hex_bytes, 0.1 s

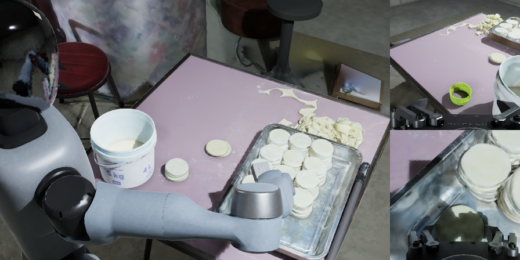R 166 1231 977, -10 90 42, 97 0 24, 71. L -404 994 1341, 79 57 22, 26 0 -97, 103. Camera 1243, 0 67 74, 100 0 0

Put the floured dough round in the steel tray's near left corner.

8008008008008008002F1800800800800800800000
